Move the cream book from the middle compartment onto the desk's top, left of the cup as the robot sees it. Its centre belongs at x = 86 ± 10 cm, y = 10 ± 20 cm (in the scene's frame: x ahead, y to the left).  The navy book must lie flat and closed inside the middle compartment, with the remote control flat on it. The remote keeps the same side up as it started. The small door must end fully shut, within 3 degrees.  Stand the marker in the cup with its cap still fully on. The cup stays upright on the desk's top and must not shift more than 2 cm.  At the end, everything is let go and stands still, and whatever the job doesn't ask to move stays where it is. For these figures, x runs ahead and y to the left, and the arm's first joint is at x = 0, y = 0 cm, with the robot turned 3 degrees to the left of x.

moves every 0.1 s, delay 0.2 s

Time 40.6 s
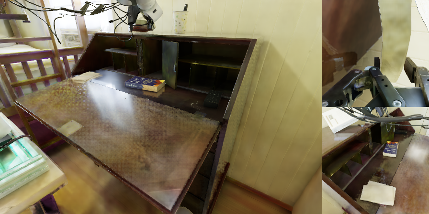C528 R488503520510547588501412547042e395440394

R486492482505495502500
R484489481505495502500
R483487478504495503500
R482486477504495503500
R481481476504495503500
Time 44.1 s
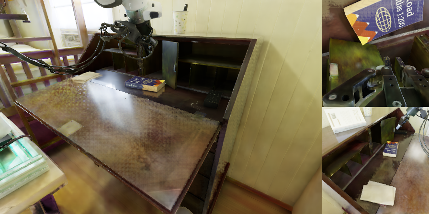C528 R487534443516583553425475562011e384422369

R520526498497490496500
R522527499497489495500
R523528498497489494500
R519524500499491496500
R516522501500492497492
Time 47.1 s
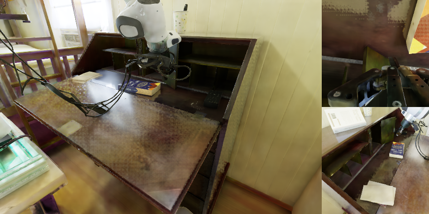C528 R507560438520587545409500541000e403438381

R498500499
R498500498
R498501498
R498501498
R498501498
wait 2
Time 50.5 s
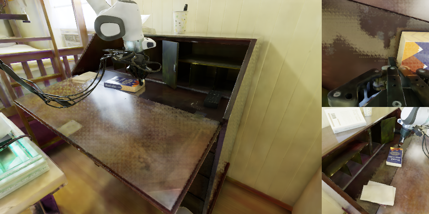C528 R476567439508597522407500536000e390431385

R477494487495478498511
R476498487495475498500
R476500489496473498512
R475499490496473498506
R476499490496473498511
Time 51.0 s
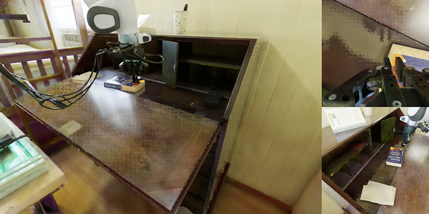C528 R469563433505598519401502514015e386426379

R476498490496473497505
R477497490496472497512
R477497490496472498507
R477497490496473498511
R478497489496473498505
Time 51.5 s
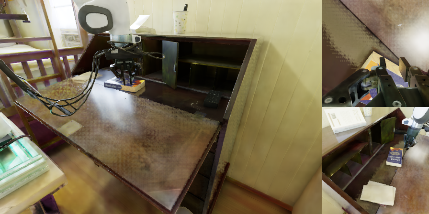C528 R460564429501599515402504479030e383424375

R478497489496473497510
R478497489496473497506
R478497489496473497512
R478497490496473498506
R478497490497473498511
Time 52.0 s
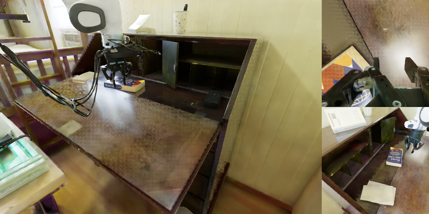C528 R450565425499600509415504448044e380422371

R478497491497473498505
R480497491497474497510
R482496493497477497506
R486496495498480497500
R492496498499487498500
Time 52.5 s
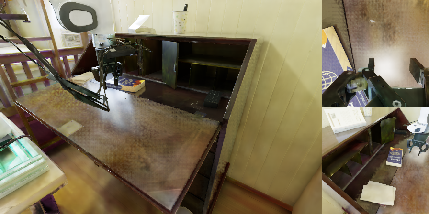C528 R441566421498600504437502422059e376420367

R494496499499489498506
R496496500499490498506
R495497500499489498500
R494497500499489498500
R494497500499489498500
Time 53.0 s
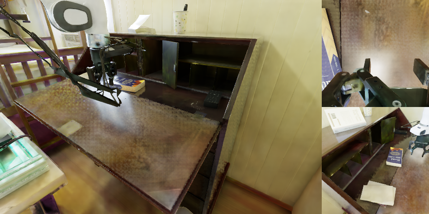C528 R437566418498600501452500412068e374419364

R496496501499491498500
R499496503500494498500
R501496504500496498500
R502496504500498498500
R503497505
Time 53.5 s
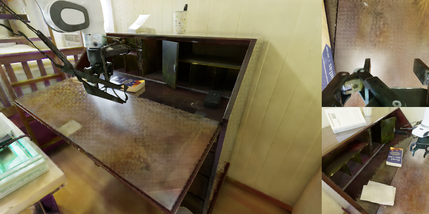C528 R434566417498600500460499409068e373418363

R503497505
R503497505
R503498504
R503499503
R503500502
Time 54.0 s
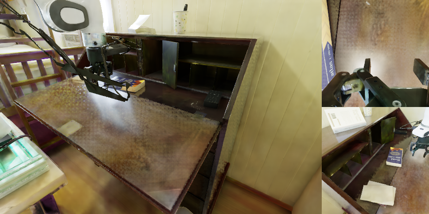C528 R434565418499600500462499408068e372418363

R503500502
R502500502
R502501502
hold
hold
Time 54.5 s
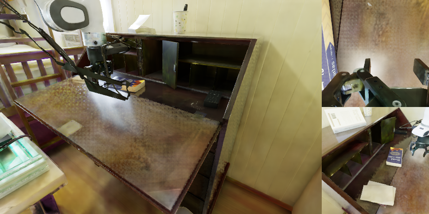C528 R435565418500600500461500408068e372418363

hold
hold
hold
hold
hold
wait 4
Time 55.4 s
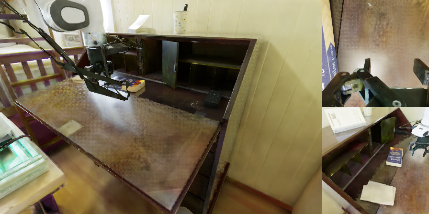C528 R435565418500600500461500408068e372418363

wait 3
R501510502
R503521504
R504525508
R505525511
R506520515
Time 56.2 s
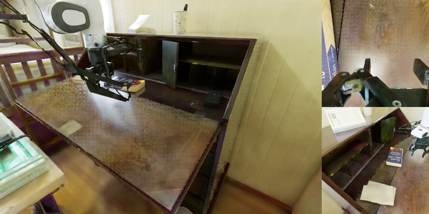C528 R436567419501600500461500408068e374419365

R508516517
R509511518
R510508519
R510506521501500501500
R510504523
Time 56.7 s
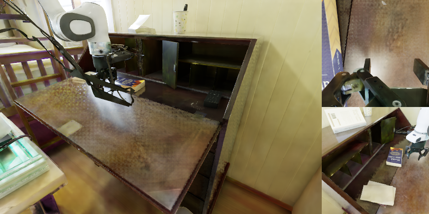C528 R437574424501600499460499408068e379422374

R509503525501502501500
R508502526500503501500
R507502527500505502500
R507501527500506502500
R507500528500506502500
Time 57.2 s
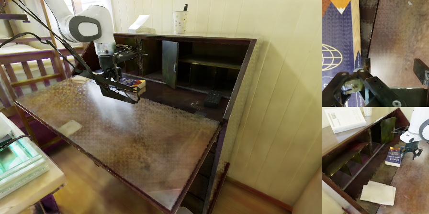C528 R441575432502600500459501409067e382425379

R508500528499507502500
R508500528499507503500
R508500528499507503500
R509500528499507503500
R510500528499507502500
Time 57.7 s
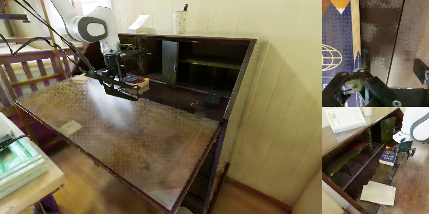C528 R444575443502600501453502412067e384428385

R509500527500507502500
R509501525500507503500
R509501523499507503500
R509501521499506503500
R509500520499505502500
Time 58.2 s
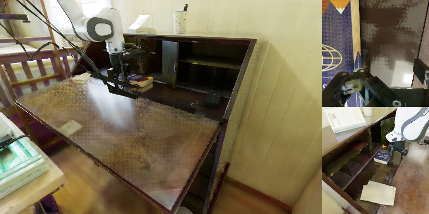C528 R448575452502600501447502415067e386431390

R508500519500505502500
R508500517500504502500
R508500515500503503500
R509499515
R512499518
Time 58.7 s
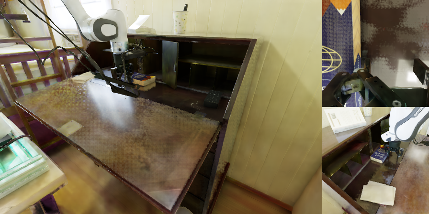C528 R450576458502600500443501418067e387435393

R512495518
R512490517
R514484519508500496500
R515477521513500492500
R518472525519500488500
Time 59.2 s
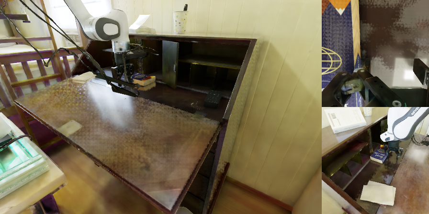C528 R450576458499600497442497418067e388435394

R521466529524500484500
R524461533527499482500
R527457537528499481500
R531456541528499481500
R534457545527499481500
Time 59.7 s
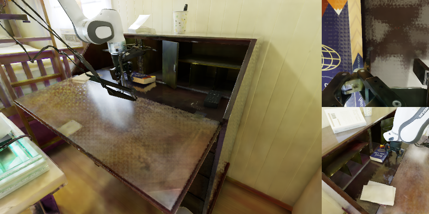C528 R451575460509599512442515420067e387433391

R536462546524498482500
R536467546521499483500
R536472546518499484500
R533479541514499487500
R530488537511498491500
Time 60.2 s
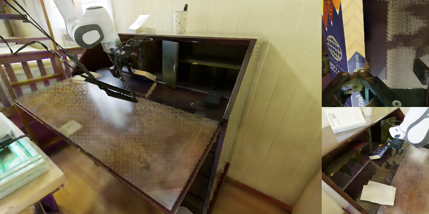C528 R454566465524591535446542427067e389430385

R523501526507498494500
R517508517505498495500
R514512512504498496500
R512513510503498496500
R510515506502497497500
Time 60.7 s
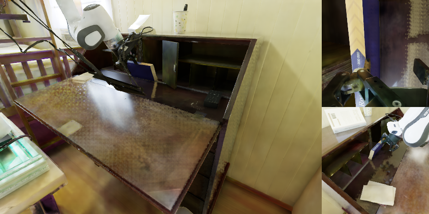C528 R461558476535581547451559435068e393432385

R508516503
R506517500
R504517498498498501500
R503518497497498501500
R503518496497498501500
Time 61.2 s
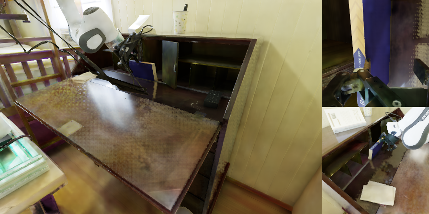C528 R464557479538577551454564438068e396435385

R502518495497498501500
R502518495497498501500
R502518495497498502500
R506515500501498499500
R509512505505498496500
R510507506505498495500
R510502506504499497500
R508496504
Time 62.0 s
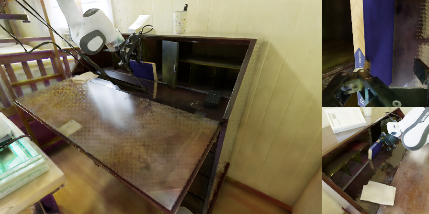C528 R465557480539574554456567440068e398436385

R507489502
R509485502
R511482502
R520487502498499501514
R528492502497499502514
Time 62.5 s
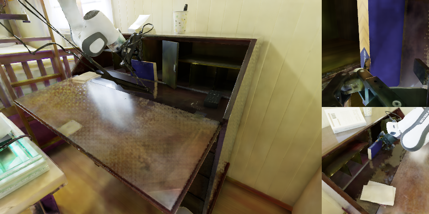C528 R467555483541571557458570443068e400438386

R535496504497499501515
R539500507497500501506
R539505510498500500508
R537510512
R528518511
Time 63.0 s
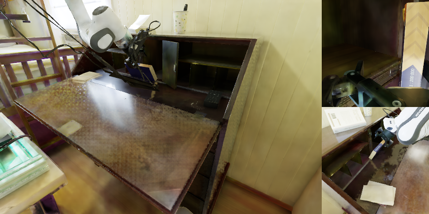C528 R475552485540572556457569442086e402439385

R520524509
R513526505
R509525502
R503515494499499498490
R499506486499499497490
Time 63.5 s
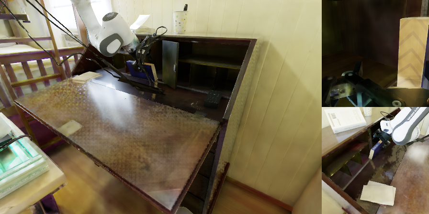C528 R481559488539573556456568442090e407445388

R494498479499499497484
R491495475499499498491
R491494476499499499494
R490491476499499499485
R490489477499500499485
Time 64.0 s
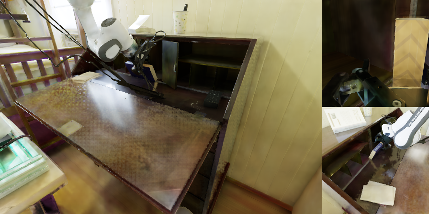C528 R480563485539573556457568441070e409446388

R489488478499500499489
R491489481
R491489482499500499485
R492489482499500499485
R492489482499500499485
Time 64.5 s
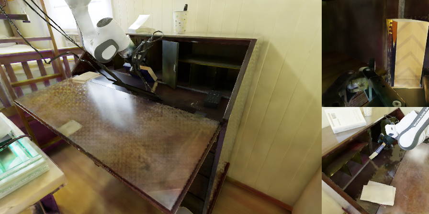C528 R477563481539573556457568441056e409444385

R492489482499499499494
R494489483
R496489485499500499460
R497490487499500499460
R498490490499500499464
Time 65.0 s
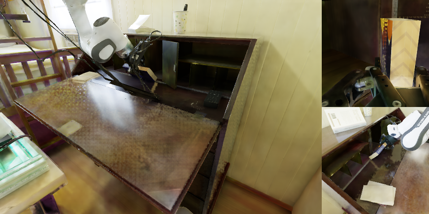C528 R475563478539573556457568441038e408443384

R499490490500500499472
R499490491500500499472
R499490491500500499472
R499490492
R500491495
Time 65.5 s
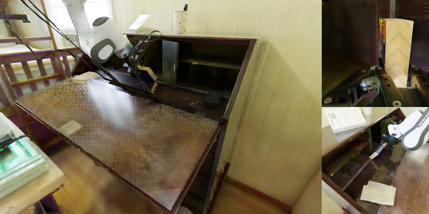C528 R474562476539573556457568441028e407442383

R499493498
R500496500
hold
hold
R501502501
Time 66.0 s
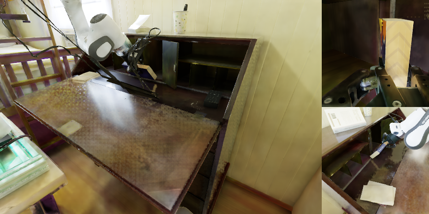C528 R474560475540573556458569441028e406440381

R501502501
R501502501
R501502501
R501502501
R501502501
R501502501
R501502501
R501502501
R501502501
R501501501
R502501501
R502500501
R502500501
R502499502
